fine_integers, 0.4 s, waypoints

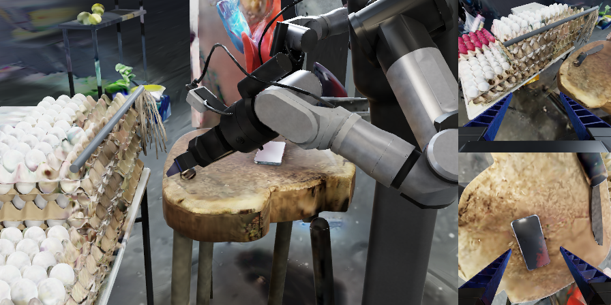R 347 -212 76, 16 20 -97, 99 -4 15, 103. L 344 322 186, 79 -21 -57, -26 -96 -1, 103. Camera -83 1138 586, 36 -85 -38, -92 -38 0
34710,-21190,7588,-22042,-21508,-4001,10340,34431,32229,18626,26668,-3642,13879,10340

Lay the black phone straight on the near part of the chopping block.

35213,-22967,3291,-19948,-24289,-36,10340,34431,32229,18626,26668,-3643,13879,10340
